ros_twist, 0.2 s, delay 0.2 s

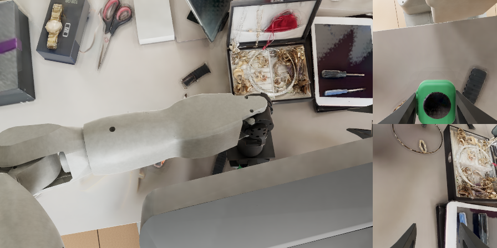R 256 -354 109, 41 62 -67, 91 -18 38, 44. L 221 -97 60, -34 5 -94, 19 98 -2, 41. Camera 161 60 992, 19 -5 -98, -23 -97 0

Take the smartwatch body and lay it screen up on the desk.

right_twist: {linear: {x: 0.078, y: 0.108, z: 0.013}, angular: {x: 0.38, y: -0.05, z: 0.38}}
right_gripper: {position: 0.076}
left_twist: {linear: {x: 0.066, y: 0.007, z: 0.026}, angular: {x: -0.70, y: -0.14, z: -0.07}}
left_gripper: {position: 0.000}
